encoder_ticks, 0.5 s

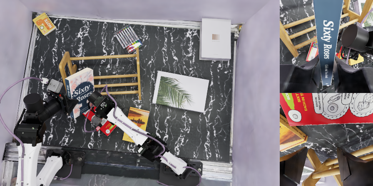R joints 56 135 122 -77 2 -85, 291 49 64, 2 -3 -100, 63 78 -1, 61. L joints 2 64 66 -45 31 -3, 286 225 248, 65 -49 -59, -31 -87 38, 22. Camera 212 -69 1231, 13 1 -99, 8 -100 0
2681,3585,3435,1172,2066,1077,61,2070,2776,2800,1538,2398,2014,22

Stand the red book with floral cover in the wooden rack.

2690,3585,3449,1151,2098,1071,62,1895,2979,2968,1589,1892,1884,0
